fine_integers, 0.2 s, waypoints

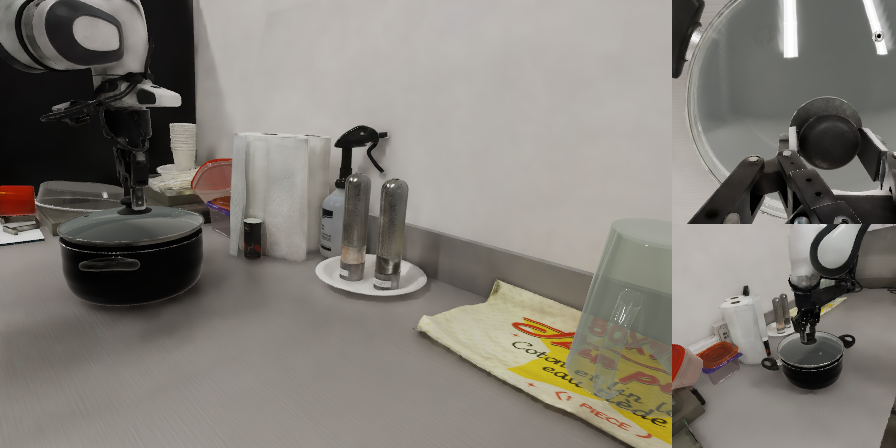R 533 161 158, 2 1 -100, 10 99 1, 44. Camera 264 -620 329, 68 68 -25, 72 -70 5
53300,16107,15818,1560,31212,122,4445

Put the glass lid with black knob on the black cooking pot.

53218,16171,15491,1663,31023,269,467
